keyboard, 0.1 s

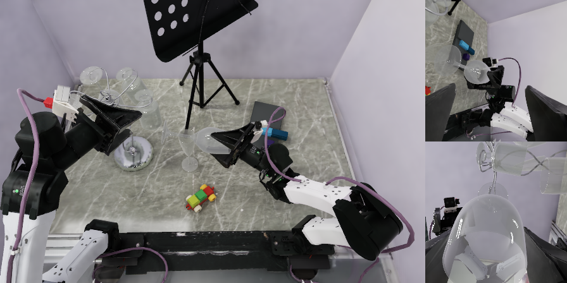R 19 693 422, -81 -12 57, -15 99 1, 75. L -185 535 372, 50 23 84, 46 -89 -3, 89. Camera 966, 2 85 52, 100 -2 0

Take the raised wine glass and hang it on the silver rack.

R> a5 r6 s6 j2 x19
